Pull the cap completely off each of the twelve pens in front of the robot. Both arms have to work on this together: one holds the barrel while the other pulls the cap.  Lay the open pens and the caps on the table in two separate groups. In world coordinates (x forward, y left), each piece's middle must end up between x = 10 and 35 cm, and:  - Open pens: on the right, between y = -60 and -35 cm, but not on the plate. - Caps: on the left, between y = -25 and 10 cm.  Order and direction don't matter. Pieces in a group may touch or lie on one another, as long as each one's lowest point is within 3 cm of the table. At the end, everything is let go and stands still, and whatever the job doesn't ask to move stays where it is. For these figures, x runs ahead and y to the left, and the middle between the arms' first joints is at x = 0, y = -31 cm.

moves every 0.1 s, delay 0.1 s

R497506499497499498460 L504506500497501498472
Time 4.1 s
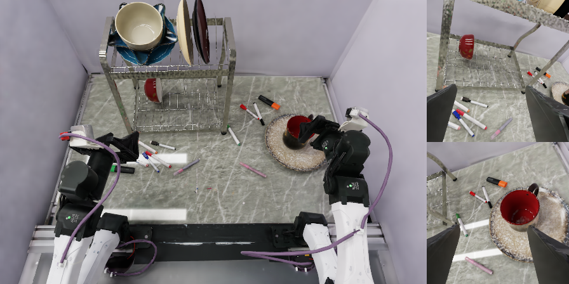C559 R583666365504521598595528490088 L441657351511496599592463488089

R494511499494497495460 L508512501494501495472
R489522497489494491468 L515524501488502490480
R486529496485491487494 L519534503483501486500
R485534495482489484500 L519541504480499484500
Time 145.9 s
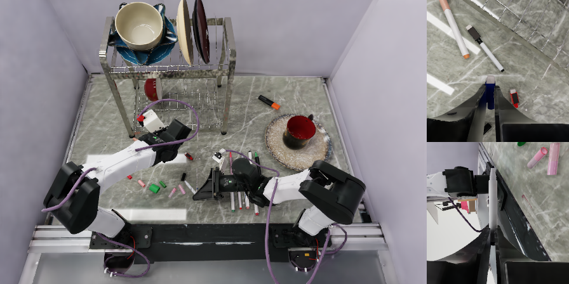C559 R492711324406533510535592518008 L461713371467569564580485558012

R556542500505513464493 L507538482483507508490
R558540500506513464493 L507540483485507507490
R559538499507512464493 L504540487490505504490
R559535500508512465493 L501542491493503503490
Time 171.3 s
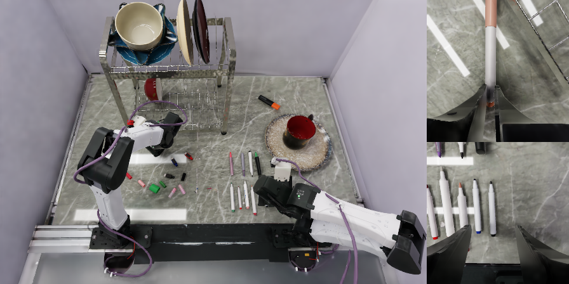C559 R556724331499577563600499503060 L444734379444575535552500585012

R459488513500496507500 L502503497499500498489
R452484516501496510500 L502502497499500498489
R449483516501495512500 L501494496
R449483516501495512500 L500486496
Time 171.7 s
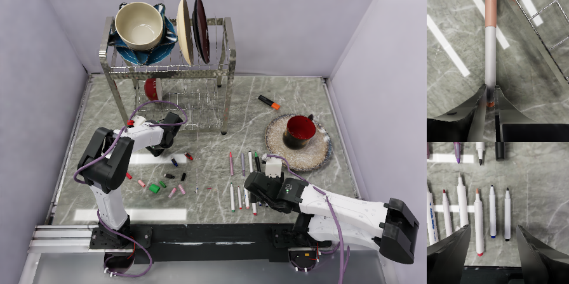C559 R548723334498578562600499505060 L444734379444575535552500585012

R449482516501495512500 L500485489
R449482516502494512500 L500485482
R449483515501494512500 L500472482
R450483514501493511500 L501459485501501497490
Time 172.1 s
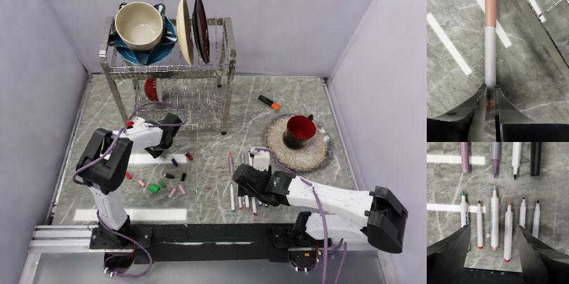C559 R535720338490578562599507508060 L443734374444577532552503585012

R449482515501493511500 L506448490505505492490
R449482515502493511500 L511442493510509488490
R450482514502493511500 L519446489513512485490
R450482514502493511500 L524456481512515484490
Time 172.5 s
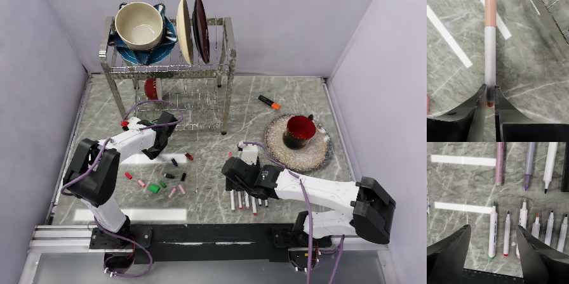C559 R523717342483576562599513511060 L444723370454581536556495583012

R450481514501493511500 L528472475510516485490
R449481515501493511500 L534480474511517485490
R449481515501493510500 L537483477513517484490
R450481514502493510500 L539482480516516483490
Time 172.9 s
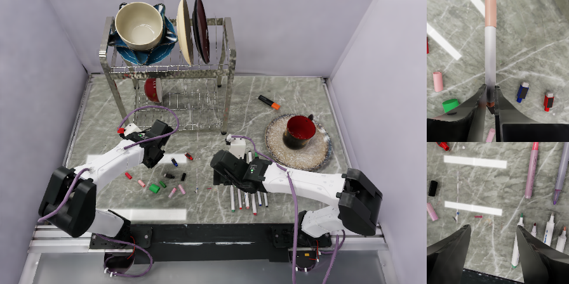C559 R511714346476575562597519514060 L451721358470585544566485573012

R450481514502493510500 L540481483518515482490
R450481513502493510500 L540480484519514481490
R450481514502493511500 L540480484519513481490
R450480514502493511500 L541479485520512480490
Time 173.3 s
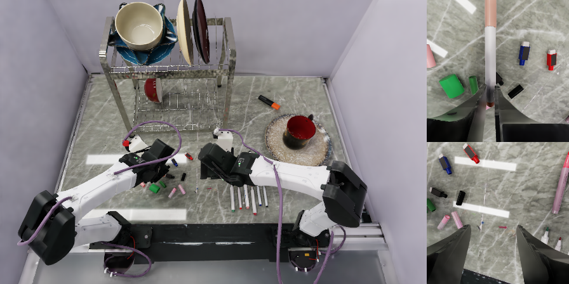C559 R500711350470573561595524518060 L460721347490583555575470559012

R451481513502493511500 L542479485520511479490
R450481513502493511500 L541478484520510479490
R461485509502493509500 L531477495517505482490
R463489508502493508500 L528475498517503483490
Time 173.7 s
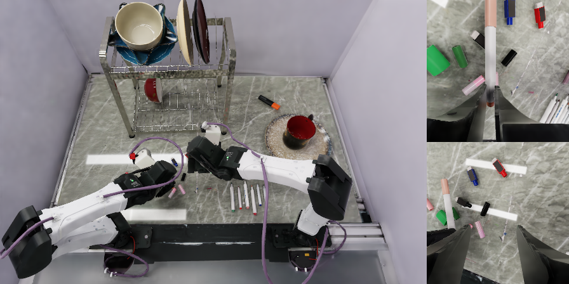C559 R489708354464571561593530521060 L470722337512578562579455542012

R466492506502494508500 L526475501518501484490
R464493507502494508500 L525476498518502485490
R470492505502495508500 L521475502516500486490
R477492504502495507500 L518473506515497486490
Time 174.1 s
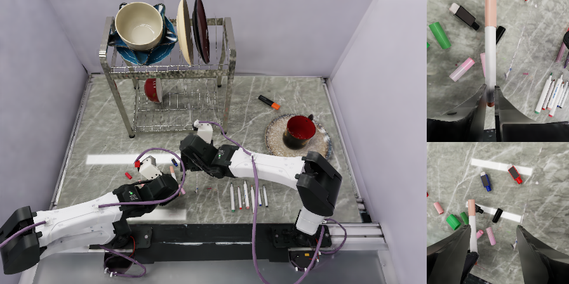C559 R483710355461570560592531523060 L475722333522572566578447533012

R481492503502496507500 L517473507514497487490
R482493502502496506500 L517474504514498487490
R483495502502496505500 L516474505513498487490
R484496501502496505500 L515474506513497487490
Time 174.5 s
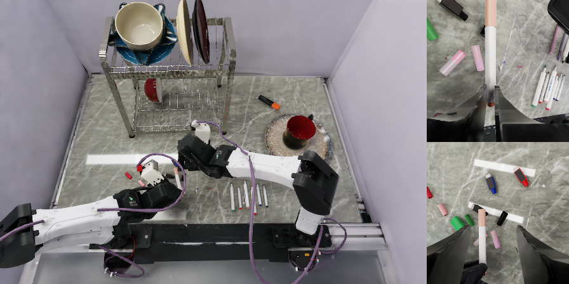C559 R481710355460569560592533523060 L477722331526567569577442528012

R485496502502496505500 L514474506512497487490
R486496502502497505500 L514474505512497487490
R487497502501497505500 L514474505511497487490
R488498501501497504500 L512474507510496488490
